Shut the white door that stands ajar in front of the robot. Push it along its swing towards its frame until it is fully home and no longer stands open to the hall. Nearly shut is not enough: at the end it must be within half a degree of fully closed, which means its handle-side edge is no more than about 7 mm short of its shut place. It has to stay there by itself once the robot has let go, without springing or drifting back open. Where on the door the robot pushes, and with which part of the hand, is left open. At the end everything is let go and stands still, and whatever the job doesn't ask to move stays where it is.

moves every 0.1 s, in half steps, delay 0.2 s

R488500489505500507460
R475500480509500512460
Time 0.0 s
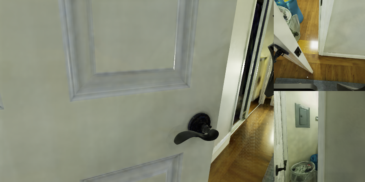C518 R583534356445568548564498576074

R460508460510500515460
R452528447508502511463
R460540456506504506484
R461542463506508506500
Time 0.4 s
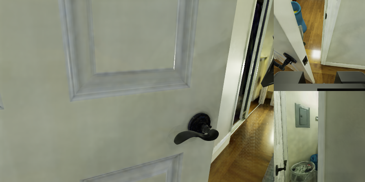C518 R576529352436556552562499579008

R455538469510510507500
R446536466510510510500
R442542473511510508500
R439554483511510506500
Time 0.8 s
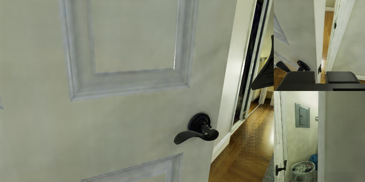C518 R564528345428544554560500580000

R439564487510510503500
R439566499513510505500
R437564511517508507500
R461568513513508498500
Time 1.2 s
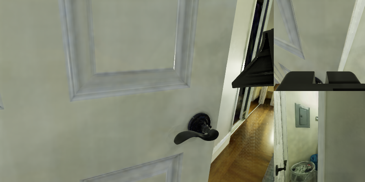C518 R550526341423527557560503580000

R480572521514506496500
R487564529517504502500
R491562534520504504500
R498574533519502499500
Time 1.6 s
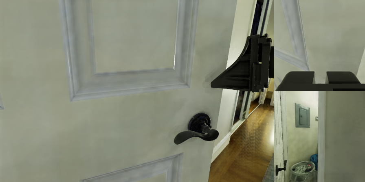C518 R541526343421512561561504579000

R501580537517502493500
R500576538514500491500
R491572545508498486500
R487572554503498481500
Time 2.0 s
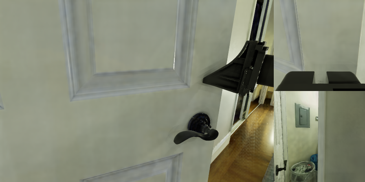C518 R538525348422490562562505578000

R477564567499500481500
R466546575499498486500
R472536556499498490500
R471536555499496490500
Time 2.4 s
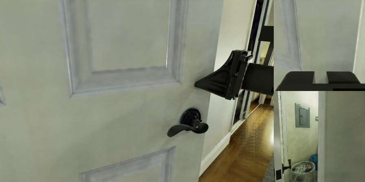C518 R536529356422491562562501578000

R463536560499496490500
R464534553499496490500
R464538558497496489500
R458538561496494491500
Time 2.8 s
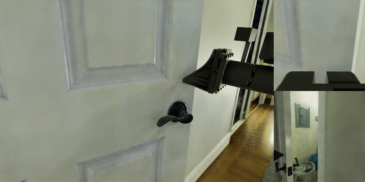C518 R531529368422490562563501578000

R464536553498494492500
R462540557496496491500
R456542560496496491500
R461542552495496493500
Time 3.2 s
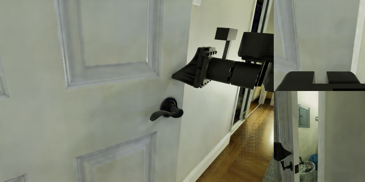C518 R526529376422490562562500578000

R456542556495494493500
R452542560495494493500
R458542552495496493500
R459548555495498493500
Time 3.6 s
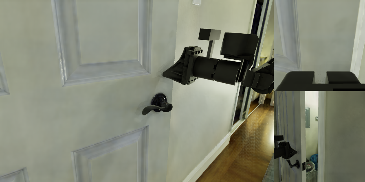C518 R520529385422491561562499579000

R453550561494498490500
R458550552493496492500
R459550555493498492500
R452550563493498492500
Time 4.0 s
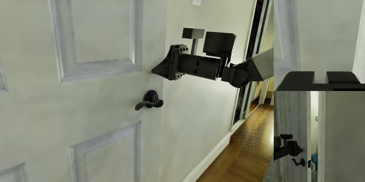C518 R512528395421491561561499579000

R462550550495498493500
R464552546496496495500
R461552547495498493500
R459552546493498492500
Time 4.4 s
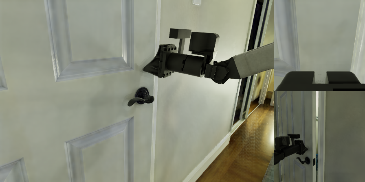C518 R505529403421491560561499579000

R466558543493498492500
R475560534493498492500
R480560528493498492500
R486560522493498492500
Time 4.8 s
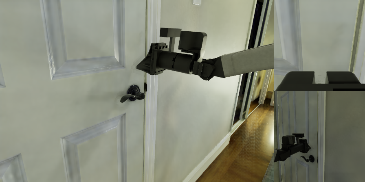C518 R499528409420491560560499580000

R490560519492500493500
R490562518493500492500
R490566518493500492500
R493568517493500492500
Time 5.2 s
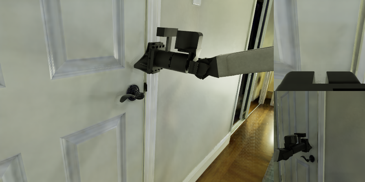C518 R497527411420490559560499580000

R496570516491500491500
R497568514491500491500
R497566514491500491500
R498564512491500491500
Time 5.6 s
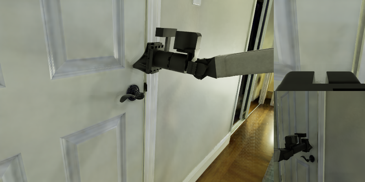C518 R496527412420490559560499580000

R498564512491500491500
R504558505493500492500
R513536493494500494500
R530522473496500495500
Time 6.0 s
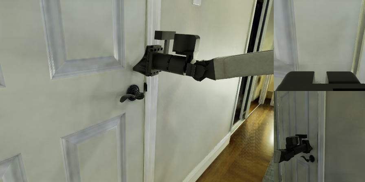C518 R496531413420492560560499580000

R545512458496500495500
R559462441500500500540
R566408433507500508540
R551382443510500515540
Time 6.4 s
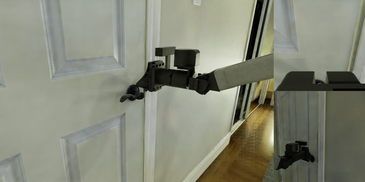C518 R501546410420502560560499580004

R546390448510500515540
R544424449507500508526
R542456448503500504513
R528466456
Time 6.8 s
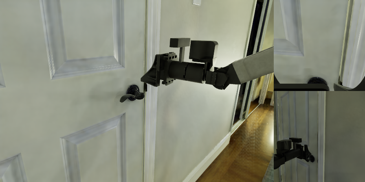C518 R509536403420497560560499580067

R525460459
R522452460503500506500
R523444458505500507500
R520440459507500508500
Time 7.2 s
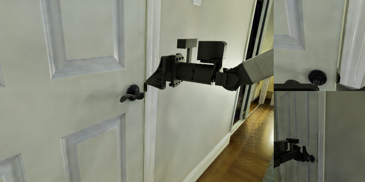C518 R513538400420500560560499580074

R518442462505500507500
R519448465505500507500
R519452465505502507500
R519456465504502505500
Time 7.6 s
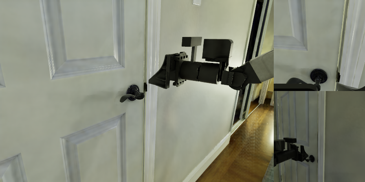C518 R515536397419499559559499581074

R514456469504502505500
R512452473505502507500
R511454476505502507500
R512456477504502505500
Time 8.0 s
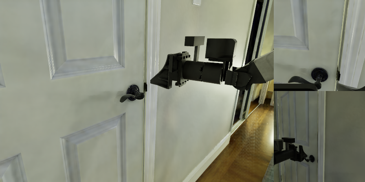C518 R517536396419499559559499581074

R511456479504502505500
R511456479504502505500
R508458481503502506500
R504472488
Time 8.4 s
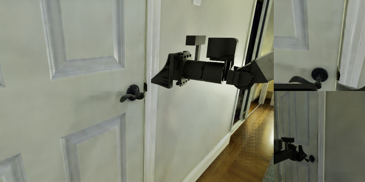C518 R517534395419498559559499581074

R505492496
R502508501
R501510503
R499504502
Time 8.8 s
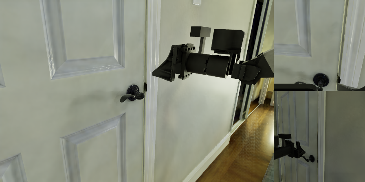C518 R518529393420495560560499580074

hold
hold
R499504502
hold
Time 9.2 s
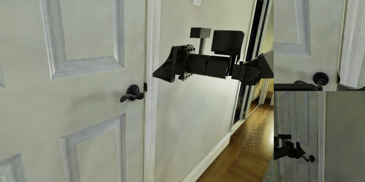C518 R518530393420495560560499580074

hold
R499504502
R499504502
R499504502
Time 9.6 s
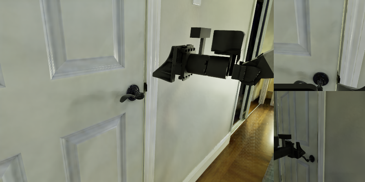C518 R518529393420495560560500580074

hold
hold
hold
hold
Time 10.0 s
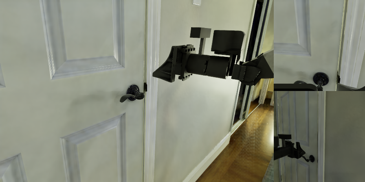C518 R518529393420495560560500580074

hold
hold
hold
hold
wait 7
done
